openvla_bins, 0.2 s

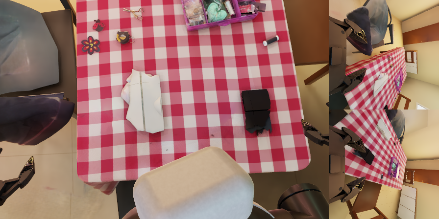R 451 2 913, -42 -55 72, 85 -51 11, 92. L -432 122 883, 20 -66 72, 97 23 -5, 92. Camera 1093, 0 -21 -98

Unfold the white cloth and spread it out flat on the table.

128 128 128 128 128 128 255 134 126 131 126 131 127 255
